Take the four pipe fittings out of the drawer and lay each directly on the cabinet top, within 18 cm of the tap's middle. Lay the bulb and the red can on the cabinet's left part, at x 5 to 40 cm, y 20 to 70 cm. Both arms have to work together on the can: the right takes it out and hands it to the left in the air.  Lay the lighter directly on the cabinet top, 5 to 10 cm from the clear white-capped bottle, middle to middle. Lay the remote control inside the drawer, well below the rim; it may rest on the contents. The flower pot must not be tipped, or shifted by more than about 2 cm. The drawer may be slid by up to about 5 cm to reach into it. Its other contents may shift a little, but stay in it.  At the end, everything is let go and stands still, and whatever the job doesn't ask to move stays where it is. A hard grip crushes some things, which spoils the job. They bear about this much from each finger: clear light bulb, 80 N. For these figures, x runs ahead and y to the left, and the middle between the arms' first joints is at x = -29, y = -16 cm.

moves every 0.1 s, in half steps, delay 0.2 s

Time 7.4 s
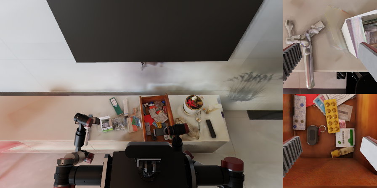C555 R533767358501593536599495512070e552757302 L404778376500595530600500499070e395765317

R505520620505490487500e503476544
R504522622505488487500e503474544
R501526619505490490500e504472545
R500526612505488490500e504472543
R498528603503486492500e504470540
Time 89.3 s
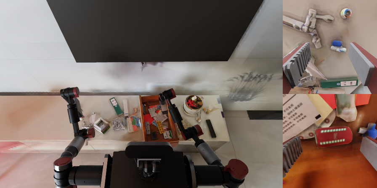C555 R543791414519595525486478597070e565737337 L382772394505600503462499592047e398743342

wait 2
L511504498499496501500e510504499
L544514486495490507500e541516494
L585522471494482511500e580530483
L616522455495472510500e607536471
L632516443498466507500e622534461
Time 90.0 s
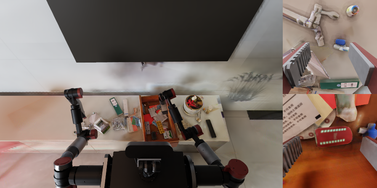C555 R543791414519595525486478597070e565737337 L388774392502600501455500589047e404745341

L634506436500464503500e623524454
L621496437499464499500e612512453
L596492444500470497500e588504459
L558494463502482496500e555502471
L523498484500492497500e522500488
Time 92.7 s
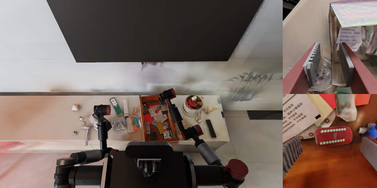C555 R543791414519595525486478597070e565737337 L425792374499600500423499564022e438759318

L500500500500500500490
L500500500500500500493
L500500500500500500495
hold
hold
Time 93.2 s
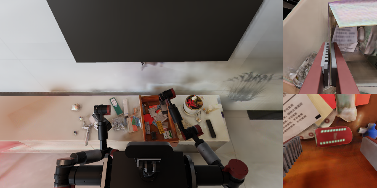C555 R543791414519595525486478597070e565737337 L425792374499600500423499564002e438759318

hold
L500498500500506500498
L503496500500512500498
L504496502500522500498
L506498500500532500498
L506500500500536500498
L506500500500536500498
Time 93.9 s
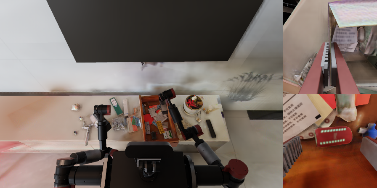C555 R543791414519595525486478597070e565737337 L425792374499600500432499573002e436760319

L506500500500538500498
L508500500500538500498
L506500500500534500498
L506500500500530500498
L504502499500524500498
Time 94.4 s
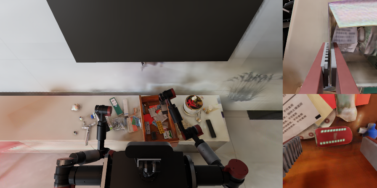C555 R543791414519595525486478597070e565737337 L427792374499600500461500592002e432761319

L503504500500518500498
L500504500500510500498
hold
L500502500500500500522
L501500501500500500522
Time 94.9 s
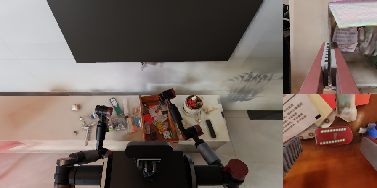C555 R543791414519595525486478597070e565737337 L428792374499600500477500597002e429762319

L500500500500500500515
hold
hold
hold
hold
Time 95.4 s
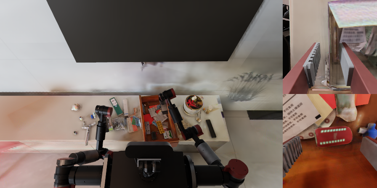C555 R543791414519595525486478597070e565737337 L428793374499600500477500597023e429762319

L500488500
L500476500
L501472501
L501472501
L500480500
L500480500
L500476500e517486512
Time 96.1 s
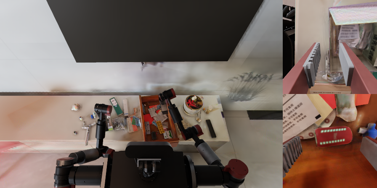C555 R543791414519595525486478597070e565737337 L428787374499600500477500597023e430760322

L500472503e518484513
L501470501
L500470500
L500472500
L500482500
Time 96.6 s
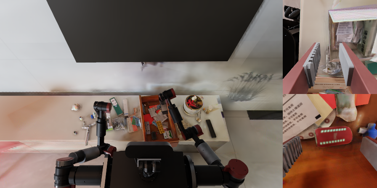C555 R543791414519595525486478597070e565737337 L428780374499600500478500598023e432756326

L500492500
L500500500
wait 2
L497498511
L492496524
L492494527
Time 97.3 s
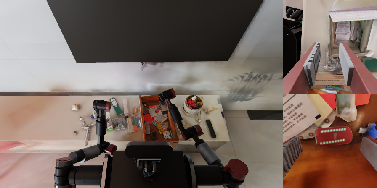C555 R543791414519595525486478597070e565737337 L428777374499600500478500597023e433754328

L492494527
L490494528
L490496528
L492496527
L493494525e505484514
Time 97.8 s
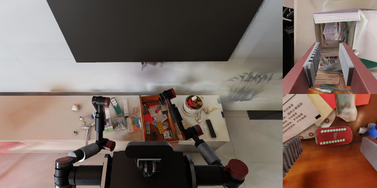C555 R543791414519595525486478597070e565737337 L426776381499600500478500597023e431751332

L492494527e505482514
L495496527500502500500
L495496527
L493496528
L493496528497500500500
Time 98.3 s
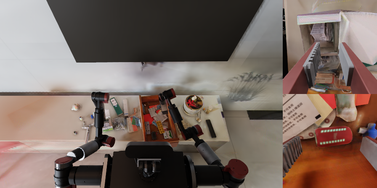C555 R543791414519595525486478597070e565737337 L424775388499600500479500598023e430747336

L493496528
L495494530
L496496525
L495498524
L493498528
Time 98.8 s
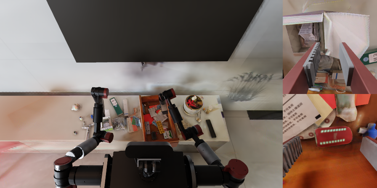C555 R543791414519595525486478597070e565737337 L423774395499600499479501598023e428742341

L493498528
L493498528
L493500528
L495500530
L495500530
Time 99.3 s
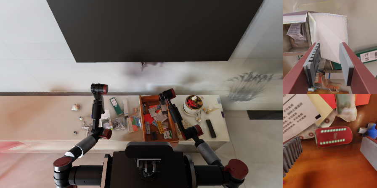C555 R543791414519595525486478597070e565737337 L421774402499600499479501598023e425738345

L495498527
L493502525
L493506525
L493508525499498499500
L495508527
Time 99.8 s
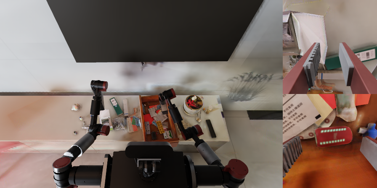C555 R543791414519595525486478597070e565737337 L420775409499600499479501598023e423732348

L493506528
L493508528499500501500
L495506521
L498512513
L498522510
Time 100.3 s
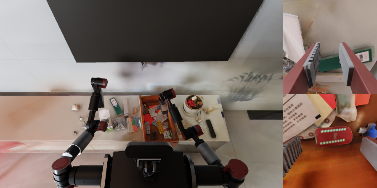C555 R543791414519595525486478597070e565737337 L418777416499600497479503598023e420727352

L497526508
L498526510
L498518507
L500518500499500499500
L500524494
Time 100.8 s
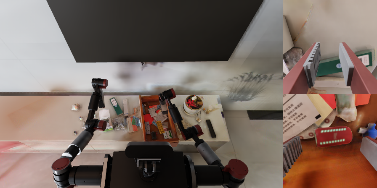C555 R543791414519595525486478597070e565737337 L418783418499600497478503598023e419725352

L500528492497500500500
L502524493
L503514486496500498500
L505512476
L503508483
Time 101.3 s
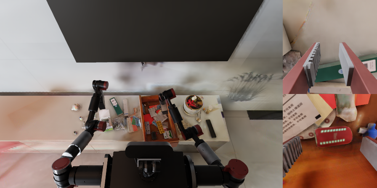C555 R543791414519595525486478597070e565737337 L418788417500600495478505598023e418727351

L503496483497500500500
L503484483494500500500
L503486486
L503484489
L503480486499500499500
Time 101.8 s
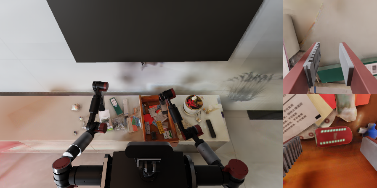C555 R543791414519595525486478597070e565737337 L418787412500600492478508597023e419730350

L503478483496500498500
L502488490
L503488489
L503482483
L505480482
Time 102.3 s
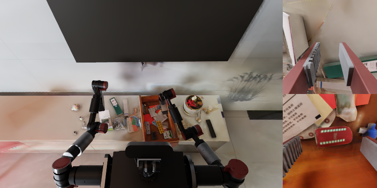C555 R543791414519595525486478597070e565737337 L419783409501599490478510597023e420730350

L503490489
L503492486
L504486480
L505486479
L505488476
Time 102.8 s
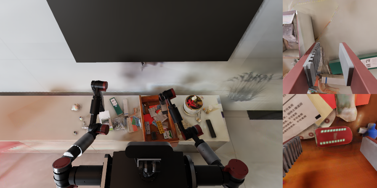C555 R543791414519595525486478597070e565737337 L420779405501600490478510597023e422733348

L505490476
L504492480
L504496480
L505500479496500498500
L505502482
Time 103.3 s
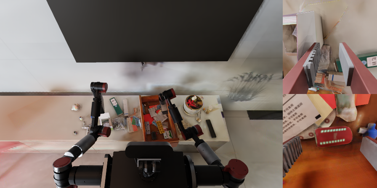C555 R543791414519595525486478597070e565737337 L421776399501599490478510597023e425736346

L503500486
L500492503503500500500
L497484517506500503500
L496480520507500502500
L498488513
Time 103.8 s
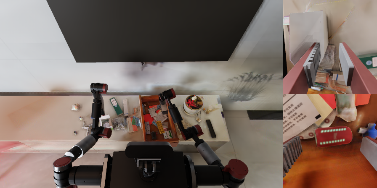C555 R543791414519595525486478597070e565737337 L422775397502599489478511597023e426737345

L498484507503500500524
L498476504503500500524
L498472504503500500515
L500472506
L500472506503500500500
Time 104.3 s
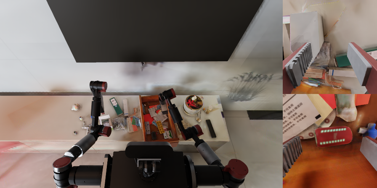C555 R543791414519595525486478597070e565737337 L422769399501600493478507597045e425734347

L500472506504500502500
L498482504
L499492501
hold
hold
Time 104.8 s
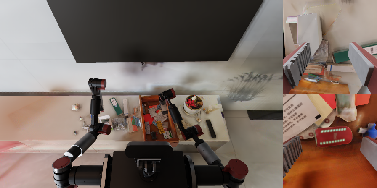C555 R543791414519595525486478597070e565737338 L421763400500600495478505598047e426731349

hold
R503510506
R505520512500504500500
R507524513500508500500
R505518509
R504518507
R507522507
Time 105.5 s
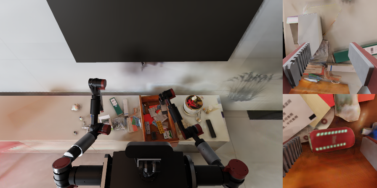C555 R544795416520595524489478597070e565736338 L421763400500600495478505598047e426731349

R507516505
R504516504
R504520504
R503512503e492500494
R501504501e490500495
